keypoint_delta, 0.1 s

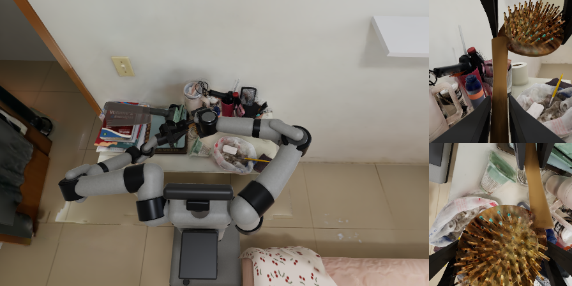R -38 910 559, -3 98 21, -33 -21 92, 79. L -123 957 571, 91 0 41, 40 18 -90, 18. Camera 1235, 1 88 47, 100 -1 0

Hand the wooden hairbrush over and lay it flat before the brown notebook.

R500500500489492534512507467 L500500500493496516507503485
